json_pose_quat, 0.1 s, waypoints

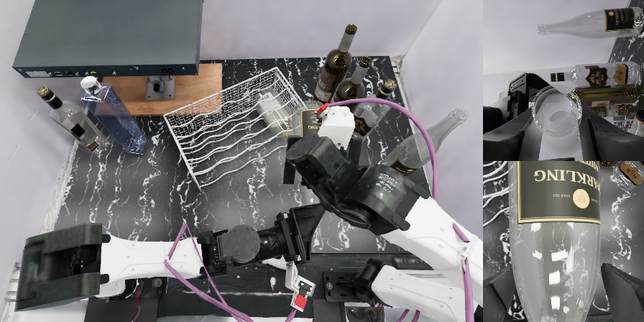R 239 -153 237, 75 -5 -65, -5 -100 2, 87. L 134 -153 227, 24 -97 -3, 6 4 -100, 34. Camera -9 -7 789, 42 2 -91, 1 -100 -2
{"right": {"position": [0.239, -0.153, 0.237], "rotation": [0.020, 0.909, -0.017, 0.415], "gripper": 0.087}, "left": {"position": [0.134, -0.153, 0.227], "rotation": [0.111, -0.063, 0.714, -0.689], "gripper": 0.034}}

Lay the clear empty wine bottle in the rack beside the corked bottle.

{"right": {"position": [0.242, -0.152, 0.240], "rotation": [0.009, 0.906, -0.022, 0.423]}, "left": {"position": [0.134, -0.153, 0.238], "rotation": [0.112, -0.062, 0.701, -0.702], "gripper": 0.000}}
